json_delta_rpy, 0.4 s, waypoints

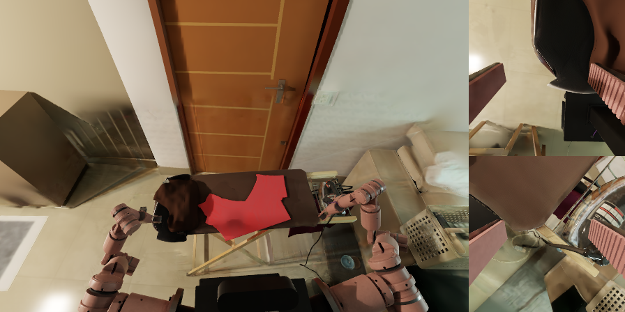R 387 -434 96, 29 2 -96, 64 -75 17, 81. L 386 441 88, 26 1 -97, 0 -100 0, 81. Camera -58 46 1129, 62 -4 -78, -7 -100 -1

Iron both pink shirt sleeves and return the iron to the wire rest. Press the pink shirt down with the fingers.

{"right": {"position": {"x": 10.0, "y": -24.9, "z": 3.0}, "rotation": {"roll": 5.1, "pitch": -6.7, "yaw": -6.6}}, "left": {"position": {"x": 3.9, "y": -43.6, "z": 31.7}, "rotation": {"roll": -0.3, "pitch": -3.6, "yaw": -5.0}}}
